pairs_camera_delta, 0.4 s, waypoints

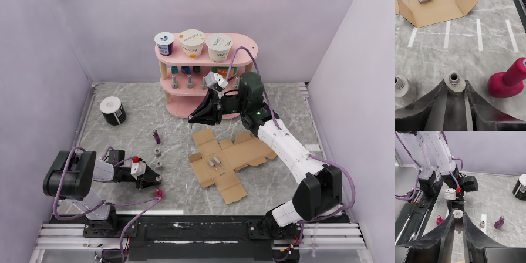R -17 -44 744, -99 15 -7, -16 -81 56, 13. L -159 196 991, 99 7 15, 3 82 -57, 24. Camera 966, 0 -54 -84

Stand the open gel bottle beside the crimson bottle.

R: rotation rx=+0.1 ry=+0.0 rz=+0.0 grip=-13 | L: position x=+0 y=-2 z=+0 rotation rx=+0.5 ry=+0.0 rz=+0.0 grip=+22
